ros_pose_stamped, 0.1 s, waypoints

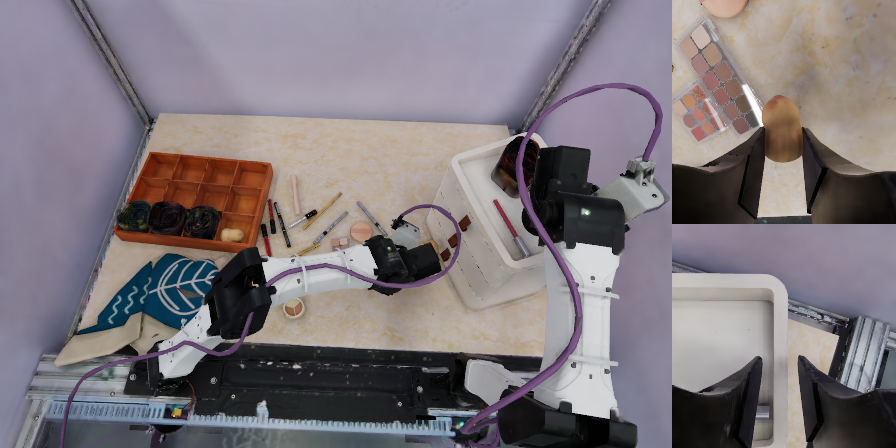R 213 -443 310, 25 -78 -57, -95 -31 1, 32. L 235 -117 60, 54 0 -84, -36 -91 -23, 29. Camera -107 -40 894, 50 1 -87, 4 -100 1
right_pose: {position: {x: 0.2133, y: -0.4434, z: 0.3096}, orientation: {x: 0.719, y: -0.519, z: 0.373, w: 0.272}}
right_gripper: {position: 0.0320}
left_pose: {position: {x: 0.2346, y: -0.1171, z: 0.0596}, orientation: {x: -0.937, y: 0.208, z: -0.275, w: 0.063}}
left_gripper: {position: 0.0292}

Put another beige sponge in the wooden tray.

right_pose: {position: {x: 0.2127, y: -0.4433, z: 0.3096}, orientation: {x: 0.716, y: -0.525, z: 0.373, w: 0.271}}
right_gripper: {position: 0.0319}
left_pose: {position: {x: 0.2526, y: -0.0663, z: 0.1196}, orientation: {x: -0.943, y: 0.207, z: -0.252, w: 0.065}}
left_gripper: {position: 0.0000}
